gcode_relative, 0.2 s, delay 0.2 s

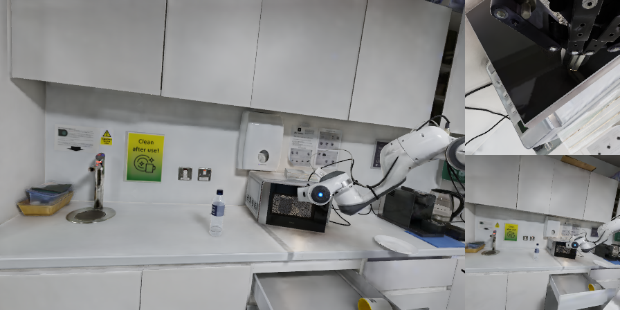R 663 -16 226, 66 -72 -22, 71 48 52, 0. Camera -115 962 509, 86 -50 -11, -49 -87 11

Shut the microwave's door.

G91 G1 X12.4 Y-13.3 Z-0.7 A-0.3 B-0.1 C-0.2 S0.0
